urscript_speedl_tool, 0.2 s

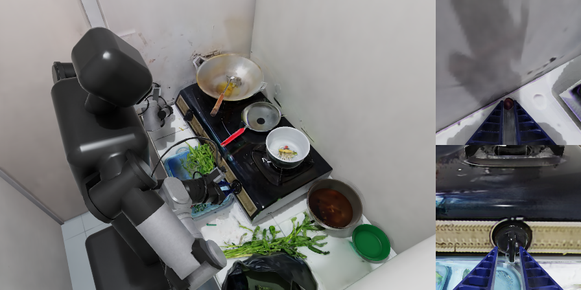R 46 993 515, 75 50 43, 49 0 -87, 28. L -274 1071 992, 1 64 77, 100 0 -1, 14. Camera 1081, 0 81 58, 100 0 0

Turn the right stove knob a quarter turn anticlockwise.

speedl(in_tool([0.003, -0.001, 0.008, 0.02, 0.00, 0.02]), a=5) # right
rq_move(199) # right
speedl(in_tool([-0.002, 0.000, -0.002, 0.00, 0.00, 0.00]), a=5) # left
rq_move(237) # left
